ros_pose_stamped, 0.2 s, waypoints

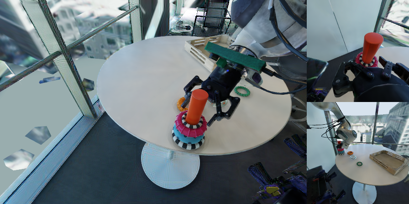R 470 297 104, -18 80 -57, 98 21 -1, 87. Camera 291 530 438, 61 -34 -71, -49 -87 0
pose: {position: {x: 0.4698, y: 0.2972, z: 0.1044}, orientation: {x: -0.559, y: -0.686, z: -0.289, w: 0.364}}
gripper: {position: 0.0874}

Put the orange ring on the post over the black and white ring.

pose: {position: {x: 0.4825, y: 0.2540, z: 0.1116}, orientation: {x: -0.557, y: -0.689, z: -0.288, w: 0.363}}
gripper: {position: 0.0878}
